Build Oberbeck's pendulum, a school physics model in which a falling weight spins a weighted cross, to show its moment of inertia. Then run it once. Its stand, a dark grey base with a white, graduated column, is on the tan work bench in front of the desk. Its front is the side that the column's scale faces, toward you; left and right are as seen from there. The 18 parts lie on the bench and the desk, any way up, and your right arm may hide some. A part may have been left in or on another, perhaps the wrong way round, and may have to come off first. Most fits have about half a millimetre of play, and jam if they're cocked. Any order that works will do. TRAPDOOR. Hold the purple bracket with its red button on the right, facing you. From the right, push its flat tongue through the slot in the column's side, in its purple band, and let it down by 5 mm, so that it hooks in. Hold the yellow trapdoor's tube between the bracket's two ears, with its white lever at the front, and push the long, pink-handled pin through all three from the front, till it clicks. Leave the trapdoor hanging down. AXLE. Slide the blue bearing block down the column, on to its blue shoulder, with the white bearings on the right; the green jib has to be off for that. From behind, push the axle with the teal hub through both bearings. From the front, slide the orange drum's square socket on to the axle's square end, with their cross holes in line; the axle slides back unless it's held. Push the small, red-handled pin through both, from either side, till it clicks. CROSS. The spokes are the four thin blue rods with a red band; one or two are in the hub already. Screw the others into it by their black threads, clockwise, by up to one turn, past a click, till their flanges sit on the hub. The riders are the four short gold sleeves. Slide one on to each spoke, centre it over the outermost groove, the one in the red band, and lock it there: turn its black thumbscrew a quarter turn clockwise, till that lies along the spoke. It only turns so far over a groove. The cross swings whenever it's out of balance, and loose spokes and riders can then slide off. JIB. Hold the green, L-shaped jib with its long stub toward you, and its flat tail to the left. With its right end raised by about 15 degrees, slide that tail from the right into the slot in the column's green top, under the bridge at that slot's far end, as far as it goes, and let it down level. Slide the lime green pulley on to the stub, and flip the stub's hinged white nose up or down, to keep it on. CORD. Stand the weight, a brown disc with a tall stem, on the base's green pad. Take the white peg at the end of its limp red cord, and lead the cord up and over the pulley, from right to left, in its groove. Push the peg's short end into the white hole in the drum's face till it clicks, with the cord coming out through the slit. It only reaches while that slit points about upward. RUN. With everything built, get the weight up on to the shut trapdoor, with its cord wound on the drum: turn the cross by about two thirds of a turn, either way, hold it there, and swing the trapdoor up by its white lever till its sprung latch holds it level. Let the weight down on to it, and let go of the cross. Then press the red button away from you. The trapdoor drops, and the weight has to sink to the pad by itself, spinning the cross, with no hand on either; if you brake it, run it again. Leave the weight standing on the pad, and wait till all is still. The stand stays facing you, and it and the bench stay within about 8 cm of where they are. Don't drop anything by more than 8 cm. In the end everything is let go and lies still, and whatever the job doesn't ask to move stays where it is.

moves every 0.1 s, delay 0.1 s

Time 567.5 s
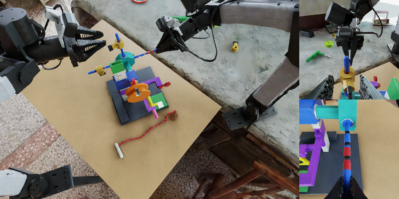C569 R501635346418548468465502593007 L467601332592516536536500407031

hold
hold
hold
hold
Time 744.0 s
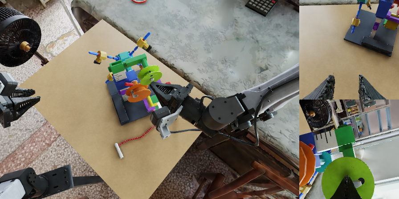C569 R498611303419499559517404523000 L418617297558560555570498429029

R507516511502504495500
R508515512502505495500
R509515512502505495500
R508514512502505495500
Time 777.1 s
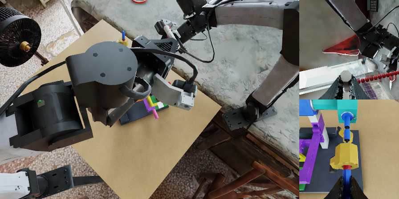C569 R501639347419549466463502593007 L511573306560523577478597489010

hold
hold
hold
hold
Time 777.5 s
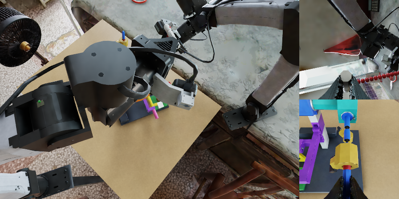C569 R501639347419549466463502593007 L511573306560522577478597489010

hold
hold
hold
hold
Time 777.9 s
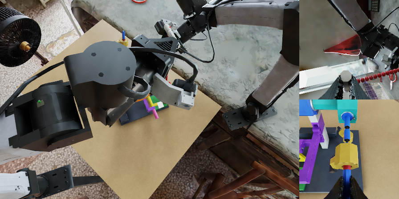C569 R501639347419549466463502593007 L511573306560522577478597489010

hold
hold
hold
hold
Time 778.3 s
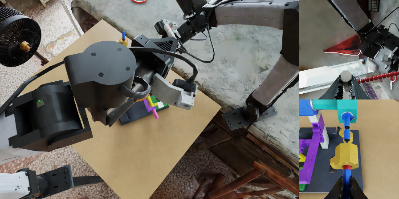C569 R501639347419549466463502593007 L511573306560522577478597489010

hold
hold
hold
hold
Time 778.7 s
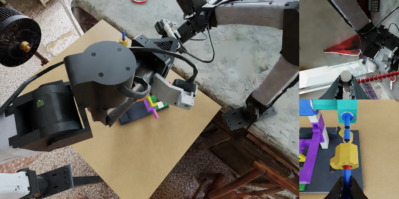C569 R501639347419549466463502593007 L511573306560522577478597489010

hold
hold
hold
hold
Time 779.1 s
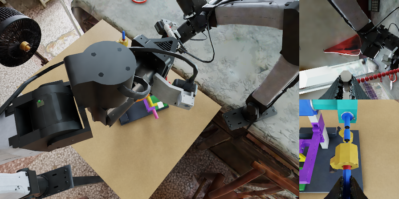C569 R501639347419549466463502593007 L511573306560522577479597489010

hold
hold
hold
hold
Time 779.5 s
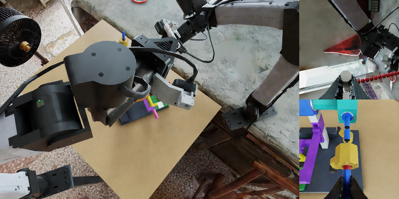C569 R501639347419549466463502593007 L511573306560522577479597489010

hold
hold
hold
hold
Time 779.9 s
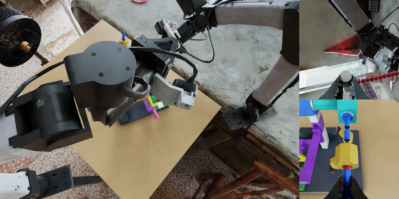C569 R501639347419549466463502593007 L511573306560522577479597489010

hold
hold
hold
hold
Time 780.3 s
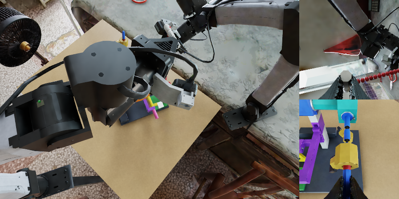C569 R501639347419549466463502593007 L511573306560522577479597489010

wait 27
L498501499501501500492
L496503499
L492501497
L491496496
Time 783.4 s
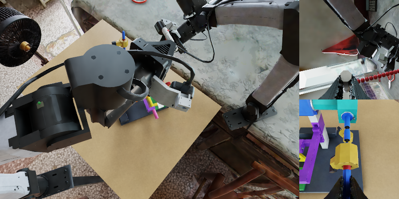C569 R501639347419548466463502593007 L509575306560523577477597488010

L490496495
L490497496
L494497498
L495497498
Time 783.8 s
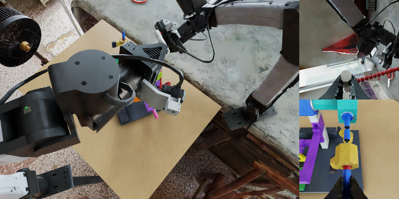C569 R501639347419548466463502593007 L505575304560523577478597488010

L496497498
L496498497
L495497497
L495497497
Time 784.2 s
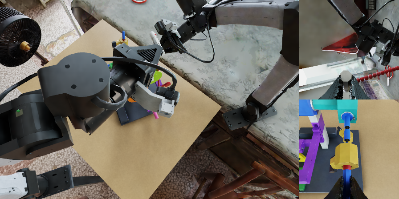C569 R501639347419548466463502593007 L503575304560523577478597488010

L495497498
L497497499
L499497500
L501497500
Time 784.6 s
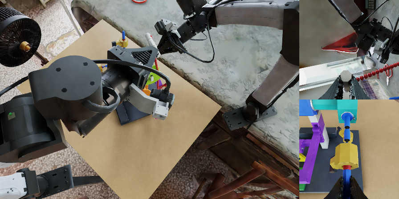C569 R501639347419548466463502593007 L501575303560523577478597488010

L502497500
L502497500
L502497500
L502497500
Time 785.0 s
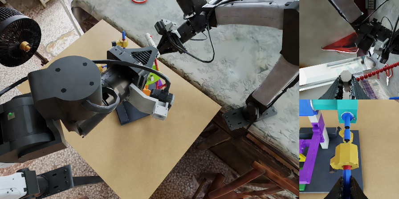C569 R501639347419548466463502593007 L501575303560523577478597488010

L501497500
L501498500
hold
hold
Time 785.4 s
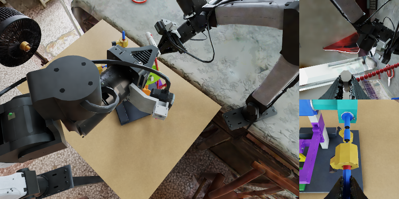C569 R501639347419548466463502593007 L501574303560521577479597490010

hold
hold
hold
hold
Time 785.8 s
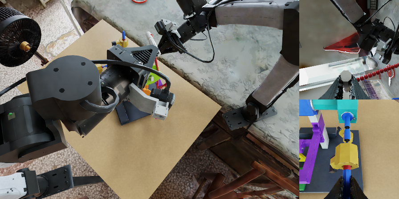C569 R501639347419548466463502593007 L501574303561521577479597490010

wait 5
L500499500
L499497500500499499492
L495500499
L492502497500499498492
L487506495
L484507494
L480509492
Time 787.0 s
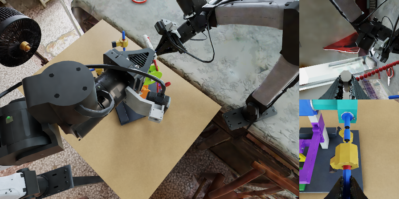C569 R501639347419548466463502593007 L498576301561520577480597490010

L477511492
L474514491
L472516491
L472518491500500499492
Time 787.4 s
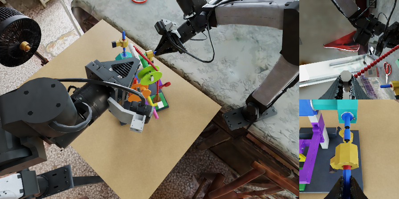C569 R501639347419548466463502593007 L490579298561519577481598491010

L472519491500500497492
L474521492501500494492
L477522492502499492492
L481525493503499490492
